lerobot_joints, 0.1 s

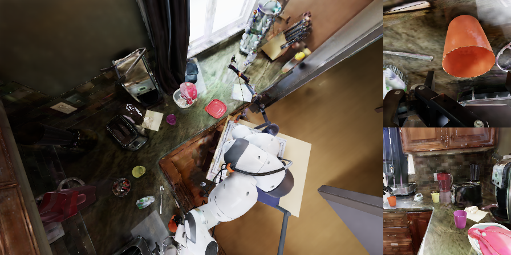R joints 48 12 25 -125 -60 154 81, 207 611 119, 40 34 -85, -65 76 0, 88. Camera 286 182 988, 8 -21 -97, -92 -38 0
{"j1.pos": 47.9, "j2.pos": 12.3, "j3.pos": 25.4, "j4.pos": -125.1, "j5.pos": -59.5, "j6.pos": 154.0, "j7.pos": 80.9, "grip.pos": 99}

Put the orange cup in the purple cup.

{"j1.pos": 48.6, "j2.pos": 16.2, "j3.pos": 24.2, "j4.pos": -123.0, "j5.pos": -63.1, "j6.pos": 154.4, "j7.pos": 83.5, "grip.pos": 100}
